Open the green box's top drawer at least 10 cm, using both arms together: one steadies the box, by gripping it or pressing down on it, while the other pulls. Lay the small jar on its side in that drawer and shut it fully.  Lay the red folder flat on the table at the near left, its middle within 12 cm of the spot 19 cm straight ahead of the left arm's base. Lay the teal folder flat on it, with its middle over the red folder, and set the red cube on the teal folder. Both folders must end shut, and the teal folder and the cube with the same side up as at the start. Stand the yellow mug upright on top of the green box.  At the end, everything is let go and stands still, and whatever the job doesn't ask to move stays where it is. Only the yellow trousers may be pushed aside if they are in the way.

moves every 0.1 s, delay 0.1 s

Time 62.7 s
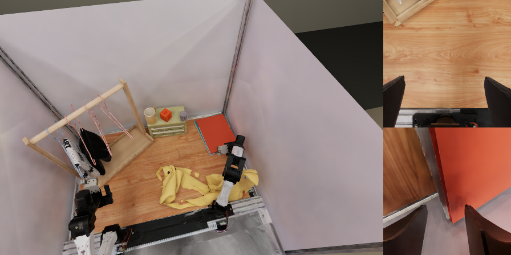C556 R577831425489584553484446582043 L381766320483565574597499523087

R499497502
R499498501
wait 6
R499499504
R498499507
R498499506
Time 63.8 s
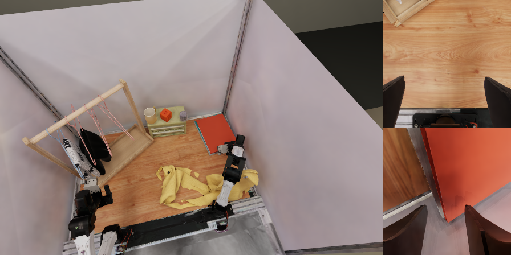C556 R577829427489583555483444581043 L381766320483565574597499523087

R497504504
R498509502497501501500
R498511502497501501500
R498511503496502501500
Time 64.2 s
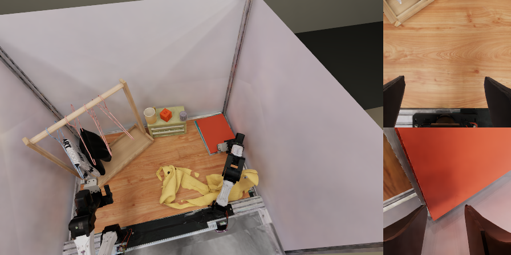C556 R576827430489581557481442579043 L381766320483565574597499523087

R498513500496502501500
R498514500496502501500
R499515497495503501500
R501515497495503501500
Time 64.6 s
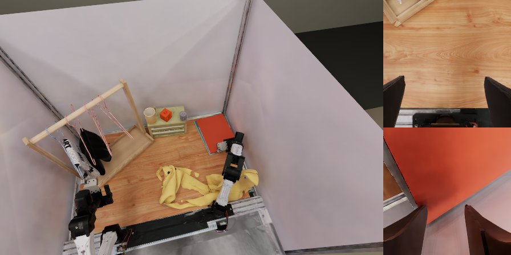C556 R575827432489581558480441579043 L381766320483565574597499523087

R501515495495503501500
R501515494495503501500
R501515493495503501500
R501515492495503501500
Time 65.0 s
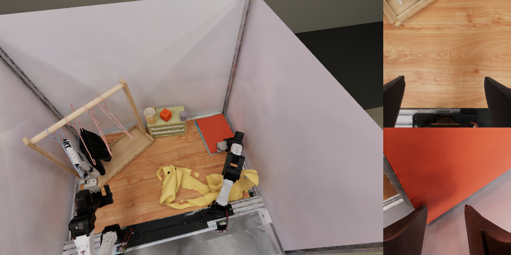C556 R575827433489581558480441578043 L381766320483565574597499523087

R501514492495503501500
R501514492495503501500
R501514492495502501500
R501514492496502501500
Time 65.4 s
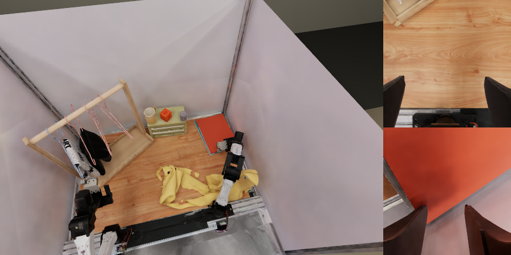C556 R575827433490581558482441579043 L381766320483565574597499523087

R500513492496501501500
R500513492496501501500
R499513492496500501500
R499513491496500501500
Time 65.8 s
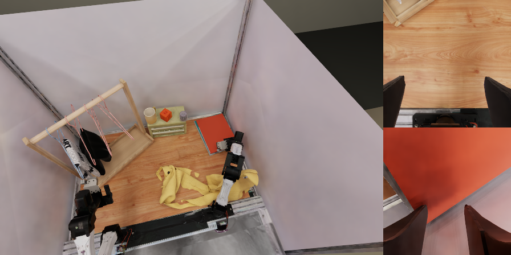C556 R576827434490581558482441579042 L381766320483565574597499523087

R499513491495500501500
R500504490495500501500
R500494489495500501500
R505491486496502501500
R510487483496503501500
R517487480498505501500
R521487477498506501500
